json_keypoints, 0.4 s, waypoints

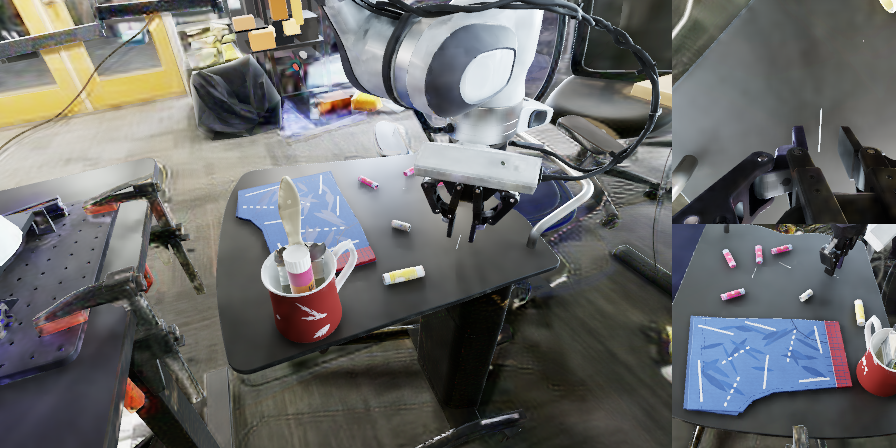R 652 -51 24, -1 0 -100, -74 68 1, 28. Camera 355 -441 414, 18 77 -61, 95 -30 -9
{"arm": {"points": [652.4, -51.6, 143.6, 669.4, -67.4, 23.4, 634.1, -35.0, 23.7]}}

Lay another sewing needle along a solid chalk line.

{"arm": {"points": [653.3, -51.0, 132.1, 670.7, -67.1, 12.1, 635.3, -35.0, 12.2]}}
